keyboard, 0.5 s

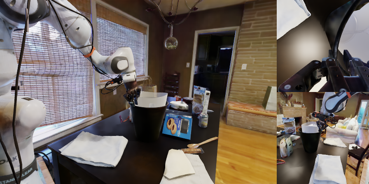R -19 251 819, 17 97 16, 66 -24 72, 23. Camera 538, 0 21 98, 100 -1 0

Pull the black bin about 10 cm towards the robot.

> d2 f13 w2 x1
